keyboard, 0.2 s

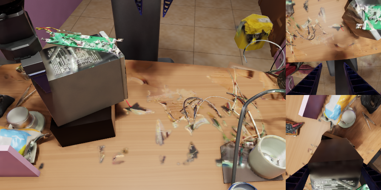R -211 297 302, -6 100 -3, -50 0 87, 103. L 20 251 453, -3 99 -14, -98 0 18, 51. Camera 516, -1 77 63, 100 1 0

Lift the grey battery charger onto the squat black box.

R> x11 L> r1
